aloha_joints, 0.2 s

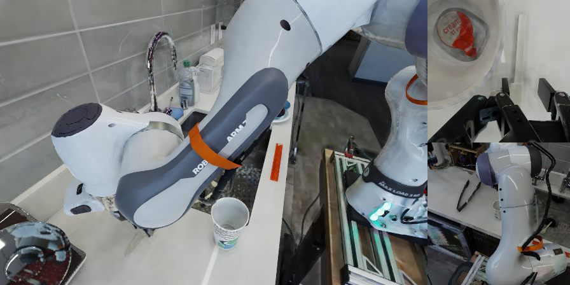R joints 40 43 -8 -93 -1 131 -49, 564 348 201, -3 -15 -99, -99 11 1, 40. Camera 321 553 692, 27 -75 -61, -92 -38 6
[0.699, 0.759, -0.133, -1.617, -0.026, 2.281, -0.860, 0.45]

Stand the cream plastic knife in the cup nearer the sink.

[0.691, 0.809, -0.127, -1.567, -0.021, 2.294, -0.868, 0.45]
